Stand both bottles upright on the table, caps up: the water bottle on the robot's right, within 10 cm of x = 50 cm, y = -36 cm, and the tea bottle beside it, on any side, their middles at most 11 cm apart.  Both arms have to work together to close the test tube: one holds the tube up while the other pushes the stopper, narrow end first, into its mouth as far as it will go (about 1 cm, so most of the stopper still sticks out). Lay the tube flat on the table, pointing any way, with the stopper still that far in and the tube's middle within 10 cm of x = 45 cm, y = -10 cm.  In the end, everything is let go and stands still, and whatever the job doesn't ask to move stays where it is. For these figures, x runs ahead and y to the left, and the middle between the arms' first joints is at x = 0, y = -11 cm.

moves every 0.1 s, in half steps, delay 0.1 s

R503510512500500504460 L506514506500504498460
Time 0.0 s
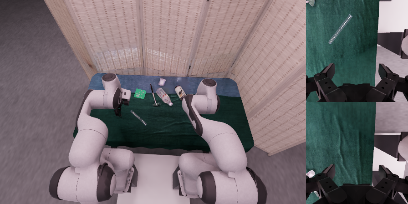C559 R573744370500600495494495400085e567654259 L447739379501600500494500400085e441656262

R507518526500500508460 L511528509498510496460
R515542555501500516460 L523560523498520492464
R518554577501498522468 L530580532495526490473
R524568597504498528476 L540602540495530488483
R524570605504498530485 L543608544495534488493
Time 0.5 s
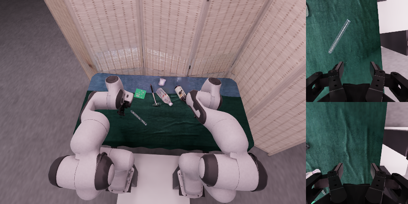C559 R577755384485599496495495400046e570651277 L453755384507600496475497403044e440652276

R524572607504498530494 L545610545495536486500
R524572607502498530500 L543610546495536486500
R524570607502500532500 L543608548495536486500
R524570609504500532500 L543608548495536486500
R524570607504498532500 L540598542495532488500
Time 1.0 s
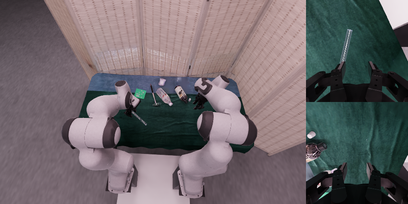C559 R584775411459591499496497400040e575654316 L465784394515598487443498418044e444649308

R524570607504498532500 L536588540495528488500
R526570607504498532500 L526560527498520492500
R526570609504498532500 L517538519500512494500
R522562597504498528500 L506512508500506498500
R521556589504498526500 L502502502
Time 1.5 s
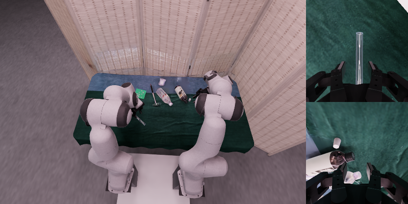C559 R590794436436577501498499400040e583673347 L471799400518597482430500428044e451654329

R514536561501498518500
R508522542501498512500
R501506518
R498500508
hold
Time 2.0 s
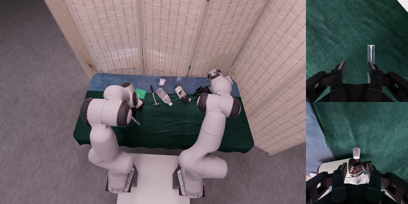C559 R593799445429571501499500400040e590688357 L471799400518597482430499428044e451655329

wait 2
R494512500 L484500501
R490522501 L468500502
R484540503 L442508501
R480548505 L430514500
R480544505 L444534499
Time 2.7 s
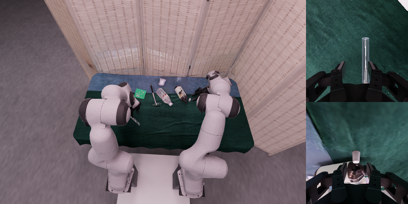C559 R590806445429571501499499400040e589690358 L460800401518597481430499428044e449656331

R484534505 L464546502
R492518504 L490552503
R498510502 L500544504
R500504502500500500460 L502524504
R500500502500500500460 L502512502
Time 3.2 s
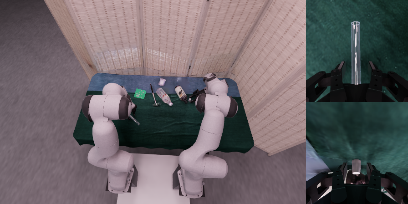C559 R588811446429571501499500400036e589693360 L456811401518597481430499428044e449659338

R500502502500500500464 L500504502502498498460
R500502502500500500473 L500502502502498498460
R502494500500500500482 L500502500502498500460
R504486500500500498489 L502500500500500500469
R505478490499500486489 L502488500500500500479
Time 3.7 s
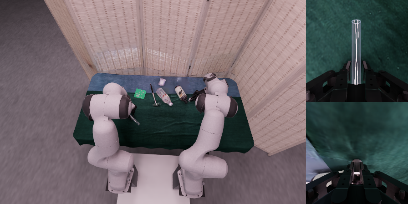C559 R588810446429571501498500400011e587690359 L456811401519597482431500428019e449659338

R507472478498500472489 L500478500500500500481
R499482456499502450490 L510452495500488500481
R495494444498502436490 L521436487500476500481
R494504434498502426490 L549428475500454500490
R496506434496502424490 L566432468500438502490
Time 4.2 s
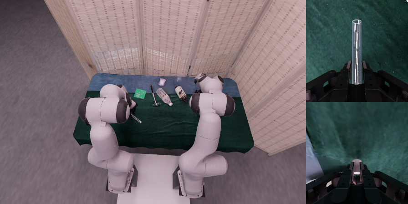C559 R589806437467594500497500400011e572676351 L461799400522596486446500416019e448654328

R502504438496502428490 L574442466500434502490
R502502438496502430490 L574448468502434500490
R505500446498502436490 L551464477502450500490
R503498448498502438490 L531476484502468500490
R505500450498502438490 L512490493498486500490
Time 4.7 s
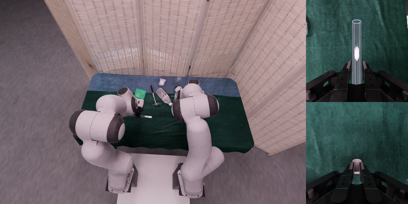C559 R589808421532595497495499400011e542673340 L476787393526597498493500400019e446649310

R507498452498500434490 L502496500
R501502456499500440490
R502504460499502448490
R507508476500502466490
R507510486501500478490
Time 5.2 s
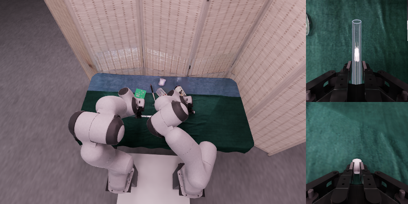C559 R588810411569572496494500400011e518683334 L477787393526597498494500400019e446649309

R504508496500500492490
R504506500
hold
hold
hold
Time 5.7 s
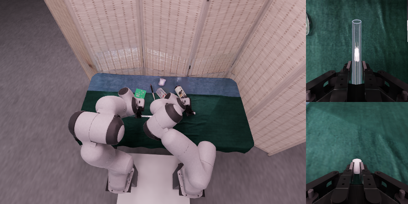C559 R589811411571570496494500400011e514687334 L477787393526597498494500400019e446649309

hold
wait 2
R500500500500500500529
R500500500500500500529
R502498500501500512528
R504498500501500522519
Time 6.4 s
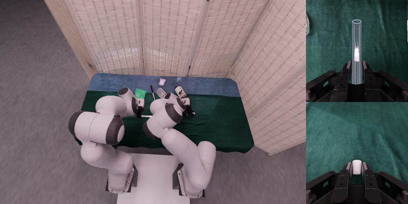C559 R589811411570571496494500400029e519683335 L477787393526597498494500400019e446649309

R510496497503500546511
R514498497503500558500
R514500497504500562500
R512502497503500558500
R502510500503500550500
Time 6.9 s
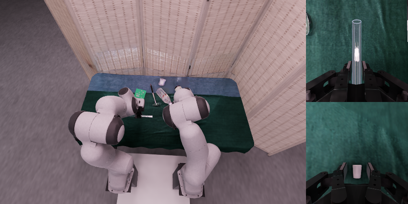C559 R592809411530595498494500400040e545668337 L477787393526597498494500400019e446649309

R500510500505500546500
R500512500502500538500
R500512500502498530500
R496512502501498516500
R494510502502500508500
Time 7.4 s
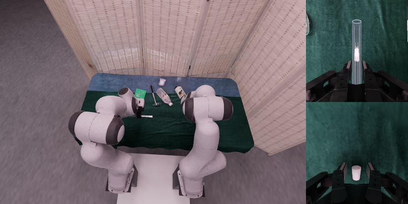C559 R594811411501600500494500400040e565664338 L477787393526597498494500400019e446649309

R496508500500500502460
R500504500500500500460
R502502500500500500464
R500502500500500500473
R500492498500500500481
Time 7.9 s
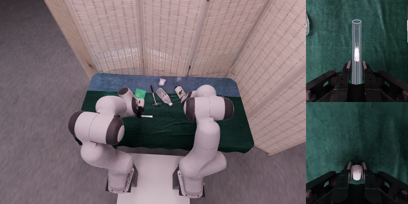C559 R593812411500600500494500400018e566663338 L477787393526597498494500400019e446649309

R498482498500500500483
R484460493500500500483
R469444486500502500483
R436444472500502502490
R418450463
